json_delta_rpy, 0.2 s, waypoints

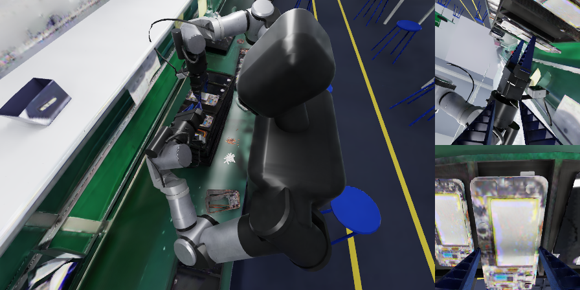R 349 -334 285, 1 0 -100, -8 -100 0, 74. L 321 -167 394, 0 -97 -25, 90 11 -43, 32. Camera 127 285 884, 12 -50 -86, -97 -23 0

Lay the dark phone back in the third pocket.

{"right": {"position": {"x": 0.4, "y": -7.1, "z": -30.0}, "rotation": {"roll": -0.9, "pitch": 0.8, "yaw": -0.2}, "grip": 0.33}, "left": {"position": {"x": 1.6, "y": 0.4, "z": -1.3}, "rotation": {"roll": 0.8, "pitch": -17.8, "yaw": -4.6}, "grip": 0.31}}
